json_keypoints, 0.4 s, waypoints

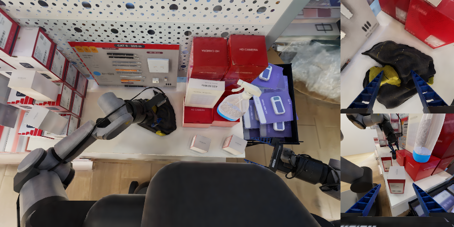R 217 -308 91, 35 86 -37, 93 -38 0, 91. L 378 102 34, 29 -39 -88, -80 -60 0, 74. Camera 145 21 838, 28 1 -96, 4 -100 0
{"right": {"points": [175.4, -411.5, 135.2, 165.8, -287.4, 90.5, 268.9, -329.2, 90.6]}, "left": {"points": [342.9, 148.8, 139.4, 340.3, 74.3, 34.4, 415.0, 130.6, 34.2]}}

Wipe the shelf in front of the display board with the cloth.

{"right": {"points": [176.3, -411.8, 135.4, 165.7, -287.6, 90.5, 269.8, -329.3, 90.7]}, "left": {"points": [338.7, 142.2, 141.7, 358.4, 70.0, 36.9, 413.7, 145.0, 37.1]}}
